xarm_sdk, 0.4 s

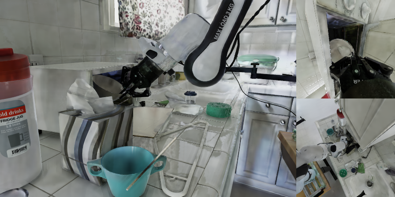R 689 8 106, 72 0 -69, -69 -2 -72, 4. Camera 405 610 257, 29 -93 -24, -95 -31 2
arm.set_servo_cartesian([689.0, 8.3, 106.2, -133.6, -0.4, -89.2])
arm.set_gripper_position(36)

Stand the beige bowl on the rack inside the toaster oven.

arm.set_servo_cartesian([688.2, 8.6, 107.0, -133.6, -0.1, -89.2])
arm.set_gripper_position(0)
